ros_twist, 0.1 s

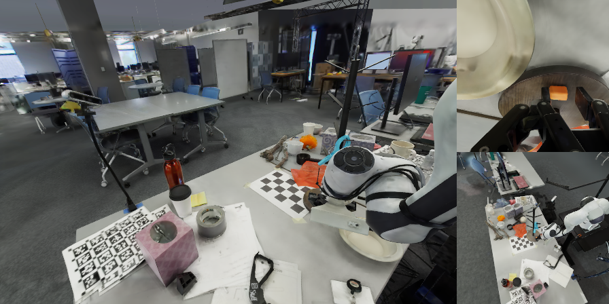R 610 -85 36, 22 -44 -87, 90 44 1, 36. Camera 428 477 542, 71 -54 -45, -63 -77 -7

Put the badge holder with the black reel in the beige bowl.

twist: {linear: {x: -0.012, y: 0.009, z: 0.025}, angular: {x: 0.00, y: 0.00, z: 0.00}}
gripper: {position: 0.036}
